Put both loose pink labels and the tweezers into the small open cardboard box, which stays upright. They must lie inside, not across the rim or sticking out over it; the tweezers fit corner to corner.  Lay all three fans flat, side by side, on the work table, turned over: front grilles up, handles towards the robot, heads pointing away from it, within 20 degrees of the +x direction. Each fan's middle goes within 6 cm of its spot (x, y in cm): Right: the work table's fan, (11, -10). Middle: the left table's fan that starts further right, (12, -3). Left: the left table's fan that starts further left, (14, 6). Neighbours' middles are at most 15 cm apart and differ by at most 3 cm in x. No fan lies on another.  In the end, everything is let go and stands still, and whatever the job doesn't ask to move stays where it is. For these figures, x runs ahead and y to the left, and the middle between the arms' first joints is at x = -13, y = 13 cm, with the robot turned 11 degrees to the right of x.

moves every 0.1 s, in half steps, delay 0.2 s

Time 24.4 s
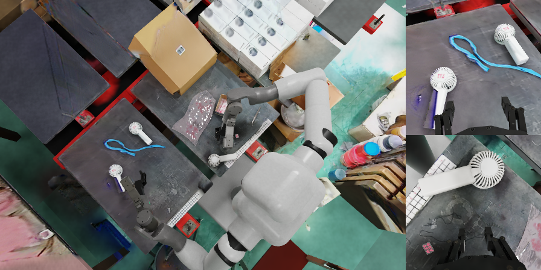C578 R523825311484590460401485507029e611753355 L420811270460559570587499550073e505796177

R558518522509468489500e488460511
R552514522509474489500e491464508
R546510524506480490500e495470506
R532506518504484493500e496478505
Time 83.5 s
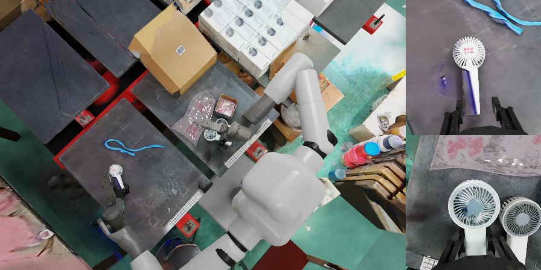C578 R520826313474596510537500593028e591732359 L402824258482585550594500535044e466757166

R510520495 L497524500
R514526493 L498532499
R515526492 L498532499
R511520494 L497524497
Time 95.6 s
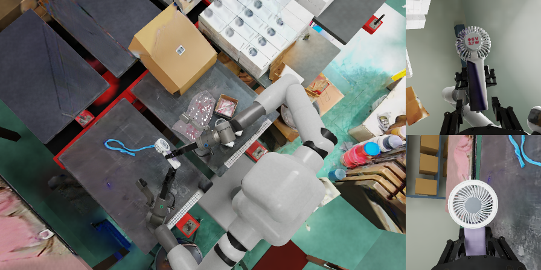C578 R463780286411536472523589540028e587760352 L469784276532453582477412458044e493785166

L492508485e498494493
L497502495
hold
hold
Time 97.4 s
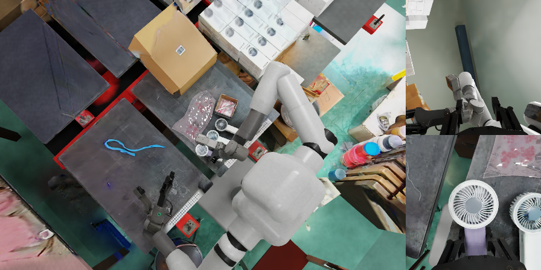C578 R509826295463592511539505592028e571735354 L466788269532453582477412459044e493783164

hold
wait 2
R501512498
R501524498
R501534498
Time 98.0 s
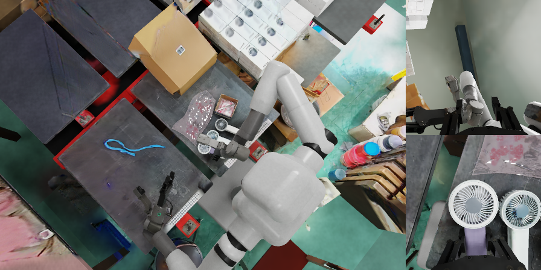C578 R511826298465593514538500592028e570733353 L466788269532453582477412459044e493783164

R501528498
R503522500
R502518501
R502512501499500502517
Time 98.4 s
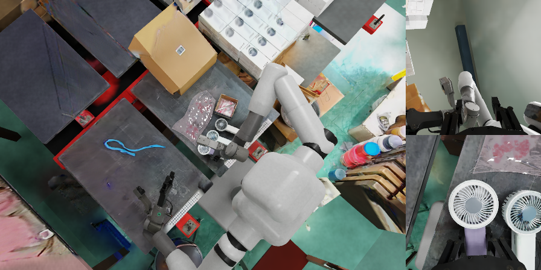C578 R511831297465593514538500593028e569736353 L466788269532453582477412459044e493783164

R501506498499500502517
R503504500500500500513
R504502498
hold
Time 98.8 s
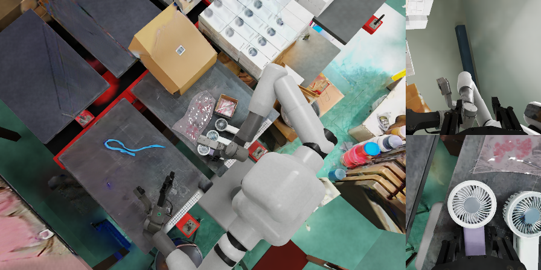C578 R511833298464592514538501593042e569737353 L466788269532453582477412459044e493783164

hold
hold
R498490499
R496478499
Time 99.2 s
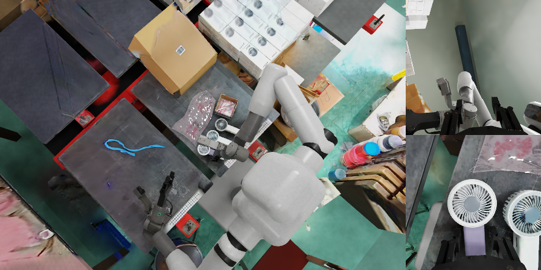C578 R511833297464592514538500593044e569737353 L466788269532453582477412459044e493783164

R492468501
R492468503
R492468503
R493468502
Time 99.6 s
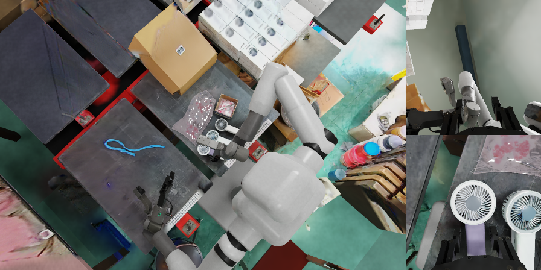C578 R511829297465593514538500593044e569735353 L466788269532453582477412459044e493783164

R492466501
R492472501
R493484502
R497494503
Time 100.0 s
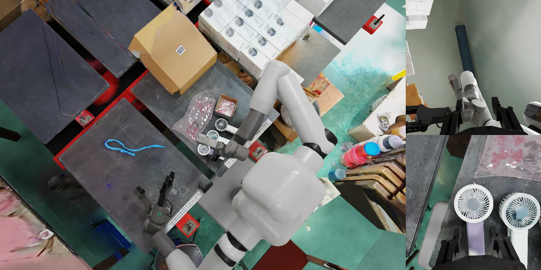C578 R510824297465593514538500593044e570732353 L466788269532453582477412459044e493783164

hold
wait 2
R497492516e512490505
R495472554503494503500e545466518
R495446597507492504500e588440527
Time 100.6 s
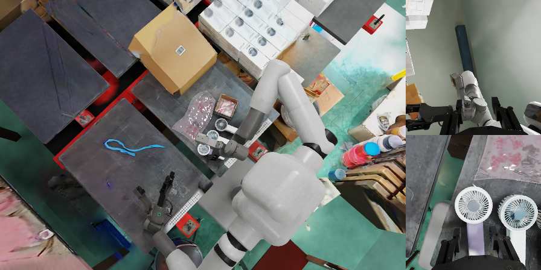C578 R509822298465593514537500593044e572730354 L466788269532453582477412459044e493783164

R502426619507492504500e619428525
R512418611502492504500e631434514
R520426589499494504500e622450503
R518448556e582472497
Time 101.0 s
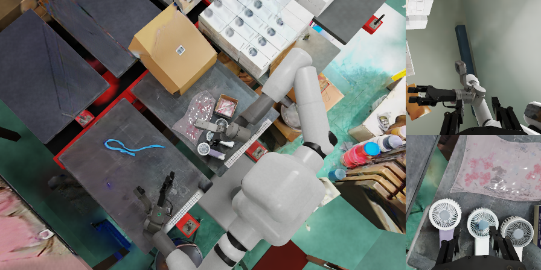C578 R510813313463592514531498595044e585721358 L466788269532453582477412459044e493783164

R507476522e534490498
R502494504
hold
hold
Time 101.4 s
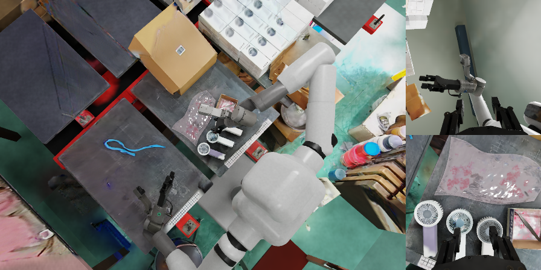C578 R513803325461591512529499596044e602715358 L466788269532453582477412459044e493783164

hold
hold
hold
hold
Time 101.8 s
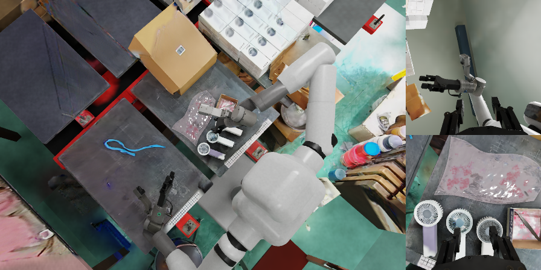C578 R513803325461591512529499596044e602715358 L466788269532453582477412459044e493783164

hold
hold
hold
hold
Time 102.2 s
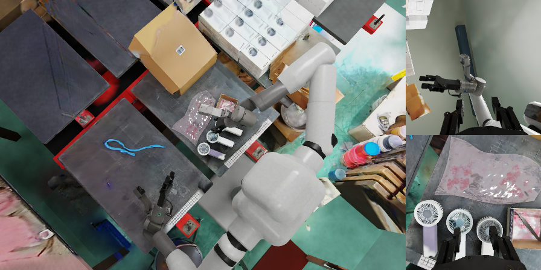C578 R513803325461591512529499596044e602715358 L466788269532453582477412459044e493783164

hold
hold
hold
hold
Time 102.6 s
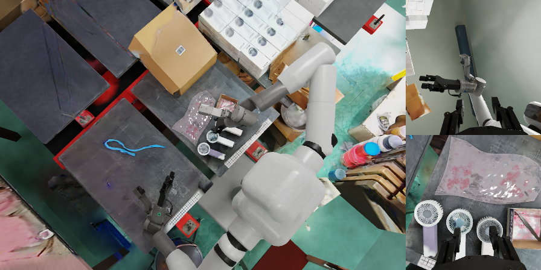C578 R513803325461591512529499596044e602715358 L466788269532453582477412459044e493783164

done
